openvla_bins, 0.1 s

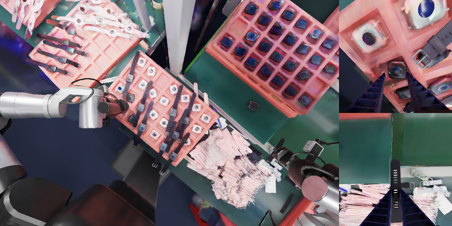R 464 162 654, 19 -25 95, 78 63 1, 18. L -236 -14 755, 1 -3 100, 91 -42 -3, 43. Camera 801, -1 4 -100

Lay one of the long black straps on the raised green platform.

128 124 126 129 129 128 13 128 128 129 128 128 128 102
